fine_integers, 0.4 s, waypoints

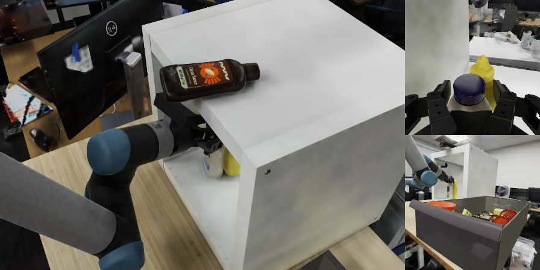R 705 69 198, 90 19 -38, 21 -98 0, 55. Camera 348 -487 847, 35 60 -72, 86 -51 0
70506,6936,19760,-25070,-2585,-16744,5459

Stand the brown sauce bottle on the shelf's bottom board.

66442,6170,20497,-25035,-2597,-16787,5748
